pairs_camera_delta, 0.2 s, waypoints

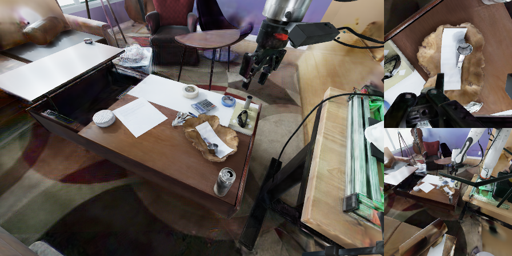R 189 -133 474, -8 69 72, -85 32 -41, 70. Camera 665, 4 -66 -75

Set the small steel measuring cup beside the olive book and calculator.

position x=-32 y=+39 z=+44 rotation rx=+0.9 ry=+3.2 rz=+2.1
